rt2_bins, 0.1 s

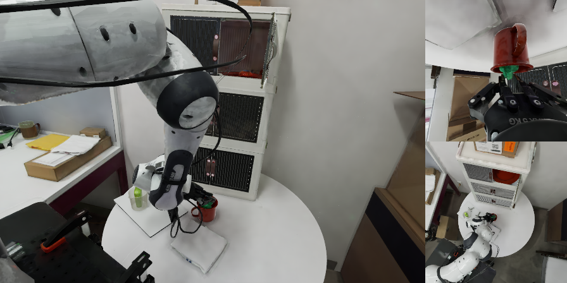R 645 -25 103, 68 -52 -52, 60 80 0, 26. Camera 18 -353 685, 80 43 -41, 50 -86 6

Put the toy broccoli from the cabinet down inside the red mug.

0 128 128 128 128 128 128 255
